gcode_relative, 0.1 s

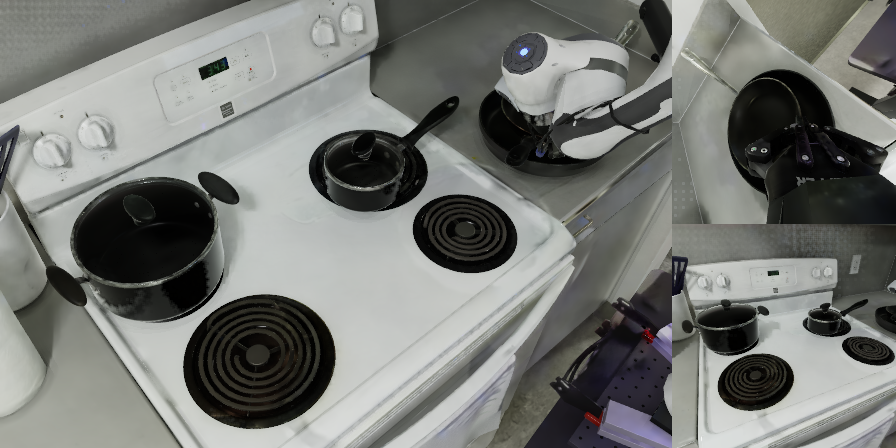R 442 -219 67, -8 -58 -81, -58 69 -44, 4. Camera 111 781 895, 45 -49 -75, -73 -68 0

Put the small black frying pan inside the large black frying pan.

G91 G1 X0.1 Y-0.2 Z-3.5 A0.2 B-0.1 C0.1 S0.0
